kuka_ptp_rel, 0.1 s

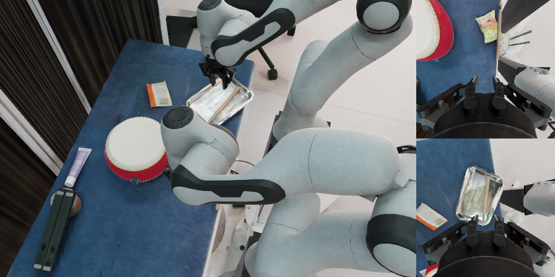R joints -5 -28 -2 -165 0 130 50, 300 -280 165, -12 4 -99, -97 21 13, 38. L joints -8 -39 -15 -165 -8 122 29, 273 148 204, -7 7 -100, -100 -2 7, 38. Camera 126 499 1139, 13 -48 -86, -96 -27 0

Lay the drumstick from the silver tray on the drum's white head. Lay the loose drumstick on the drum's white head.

R: PTP_REL {A1 -0.45, A2 2.39, A3 -0.32, A4 -0.11, A5 -0.15, A6 2.07, A7 0.38}
L: PTP_REL {A1 -1.40, A2 2.95, A3 -2.63, A4 -0.25, A5 -1.42, A6 2.70, A7 -2.89}
